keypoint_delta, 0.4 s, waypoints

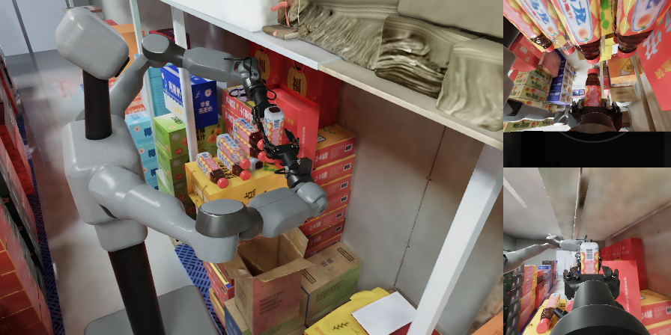R 75 585 1094, -30 -21 93, 95 0 30, 78. L 69 603 1113, 26 50 -83, 95 1 30, 56. Camera 1428, 0 55 83, 100 0 0

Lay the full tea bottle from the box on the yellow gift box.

R505516480503502499493502498 L493474521484499495518500506
